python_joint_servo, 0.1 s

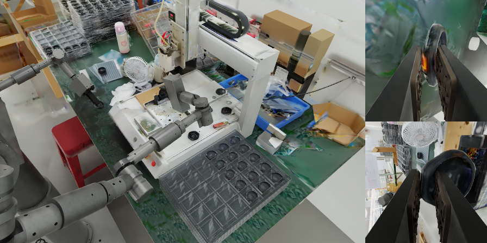R joints 154 -105 -57 -34 54 81 0, 621 44 268, 1 91 -41, 4 -41 -91, 11. L joints 84 108 -116 -91 -49 85 -10, 383 399 49, 27 -66 -70, 27 -65 71, 10. Camera 176 -721 1007, 40 55 -74, 81 -59 0
right.servo_j([2.688, -1.838, -1.003, -0.587, 0.942, 1.413, -0.008])
right.gripper.move(0.011)
left.servo_j([1.470, 1.893, -2.020, -1.593, -0.862, 1.486, -0.175])
left.gripper.move(0.010)

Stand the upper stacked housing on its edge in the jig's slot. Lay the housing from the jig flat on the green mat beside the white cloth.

right.servo_j([2.685, -1.843, -1.006, -0.594, 0.939, 1.408, -0.006])
right.gripper.move(0.007)
left.servo_j([1.471, 1.894, -2.020, -1.588, -0.862, 1.481, -0.168])
left.gripper.move(0.005)
